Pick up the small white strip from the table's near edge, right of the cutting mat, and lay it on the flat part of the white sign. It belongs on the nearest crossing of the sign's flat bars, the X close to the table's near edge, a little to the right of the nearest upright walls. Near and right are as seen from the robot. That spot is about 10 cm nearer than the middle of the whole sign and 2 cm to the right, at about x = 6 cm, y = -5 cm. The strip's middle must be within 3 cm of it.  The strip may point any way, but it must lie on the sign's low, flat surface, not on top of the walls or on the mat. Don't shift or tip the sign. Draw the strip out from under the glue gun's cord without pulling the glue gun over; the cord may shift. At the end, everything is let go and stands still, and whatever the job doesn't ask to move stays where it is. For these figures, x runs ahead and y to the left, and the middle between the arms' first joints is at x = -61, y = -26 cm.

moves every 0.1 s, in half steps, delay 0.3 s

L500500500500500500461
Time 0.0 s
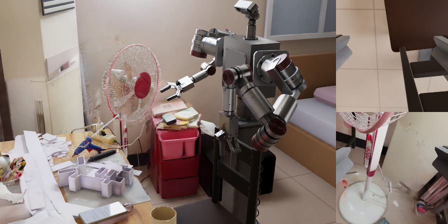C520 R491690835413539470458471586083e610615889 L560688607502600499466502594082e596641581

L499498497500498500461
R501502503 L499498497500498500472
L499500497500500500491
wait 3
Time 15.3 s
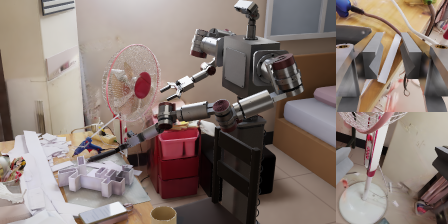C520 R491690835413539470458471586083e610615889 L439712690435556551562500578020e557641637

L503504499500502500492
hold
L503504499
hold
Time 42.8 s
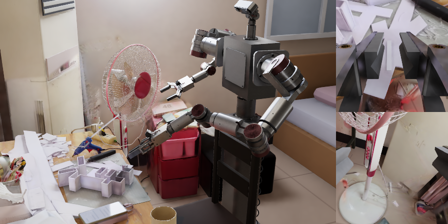C520 R491690835413539470458471586083e610615889 L460693639418558504505500600018e583653599

hold
hold
hold
hold
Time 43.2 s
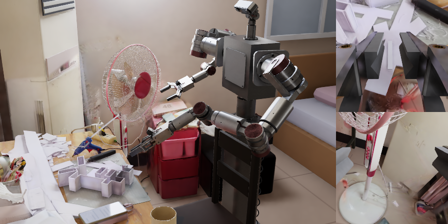C520 R491690835413539470458471586083e610615889 L460692639418557504505500600018e584653598

hold
hold
hold
hold
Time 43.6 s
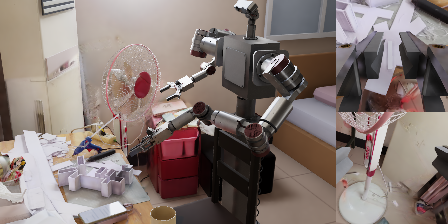C520 R491690835413539470458471586083e610615889 L460692639418557504505500600018e584653598

hold
hold
hold
hold
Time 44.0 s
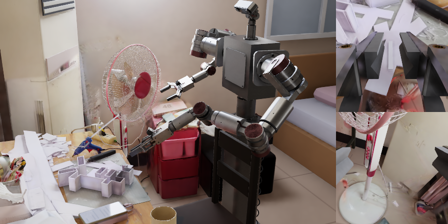C520 R491690835413539470458471586083e610615889 L460692639418557504505500600018e584653598

hold
hold
hold
hold
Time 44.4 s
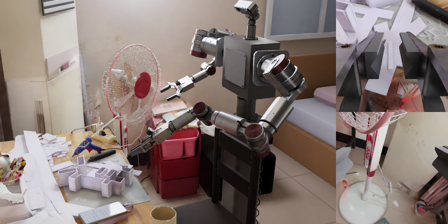C520 R491690835413539470458471586083e610615889 L460692639418557504505500600018e584653598

done
